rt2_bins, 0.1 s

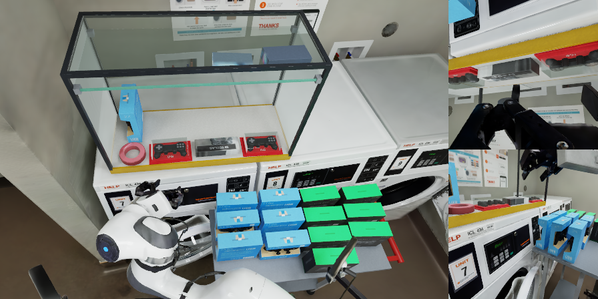R 458 95 180, 76 -29 -58, 36 93 0, 71. Camera 4 -12 1028, 58 -8 -81, -5 -100 7

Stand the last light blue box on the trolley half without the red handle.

0 136 133 131 128 128 136 49
